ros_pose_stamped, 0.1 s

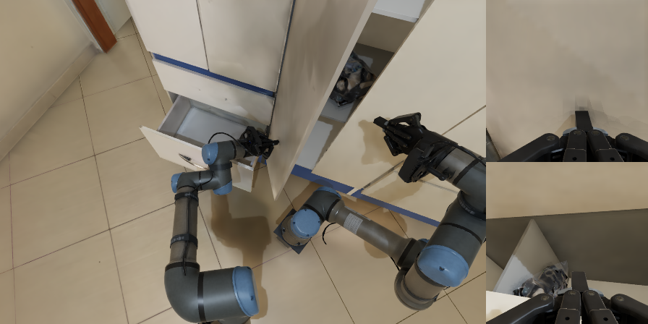R 49 -507 765, 89 -27 -35, 31 -19 93, 1. L 303 -449 414, -40 -84 -37, -90 43 0, 0. Camera 81 4 1301, 27 -30 -91, -74 -67 0
right_pose: {position: {x: 0.0493, y: -0.5065, z: 0.7647}, orientation: {x: 0.682, y: 0.460, z: 0.357, w: 0.442}}
right_gripper: {position: 0.0005}
left_pose: {position: {x: 0.3033, y: -0.4490, z: 0.4141}, orientation: {x: 0.444, y: -0.699, z: 0.299, w: 0.474}}
left_gripper: {position: 0.0000}

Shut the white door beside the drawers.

right_pose: {position: {x: 0.0492, y: -0.5063, z: 0.7648}, orientation: {x: 0.682, y: 0.460, z: 0.357, w: 0.443}}
right_gripper: {position: 0.0000}
left_pose: {position: {x: 0.2950, y: -0.4628, z: 0.4141}, orientation: {x: 0.444, y: -0.699, z: 0.299, w: 0.474}}
